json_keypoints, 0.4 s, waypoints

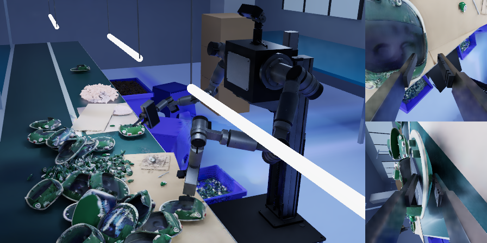R 443 -580 27, 83 45 -33, -29 -17 -94, 22. L 458 349 103, -9 -50 -86, -45 -75 48, 32. Camera 947 1614 874, -32 -88 -34, -94 34 0
{"right": {"points": [342.9, -633.8, 66.8, 448.7, -576.6, 46.8, 436.4, -583.6, 6.8]}, "left": {"points": [468.5, 408.4, 206.6, 445.9, 329.2, 115.6, 469.1, 368.0, 90.7]}}

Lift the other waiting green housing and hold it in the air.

{"right": {"points": [342.1, -633.6, 68.2, 450.3, -575.6, 55.4, 433.7, -585.1, 1.2]}, "left": {"points": [466.6, 395.4, 187.6, 444.1, 317.8, 95.4, 467.8, 355.3, 71.8]}}
